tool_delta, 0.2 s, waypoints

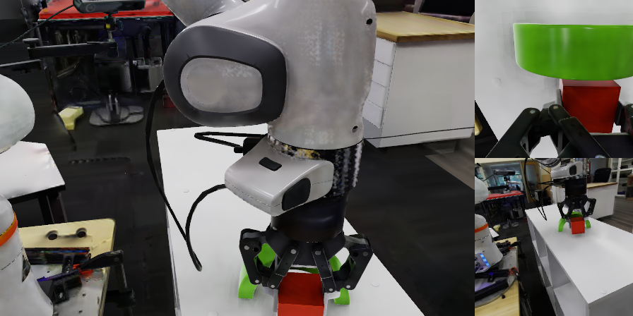R 73 362 337, 0 100 0, 100 0 -9, 51. Camera 401, 0 45 89, 100 0 0

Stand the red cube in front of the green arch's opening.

R500496508500500498460
